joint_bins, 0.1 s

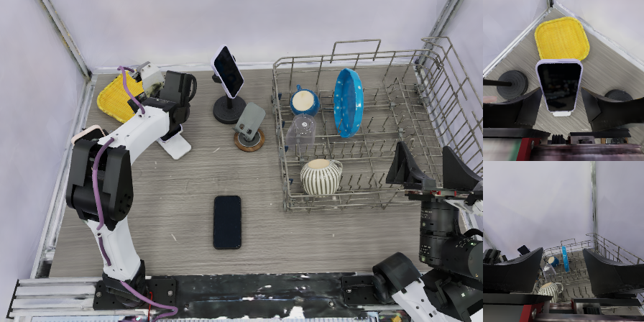R joints 27 1 28 4 29 -3, 177 -308 373, 89 -9 44, 1 -98 -21, 87. L joints -17 109 80 -20 -45 -39, 476 272 130, 65 54 -54, 64 -77 0, 86. Camera -161 16 945, 50 2 -87, -1 -100 -3

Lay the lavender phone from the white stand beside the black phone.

128 128 128 128 128 128 255 128 128 128 128 128 128 255
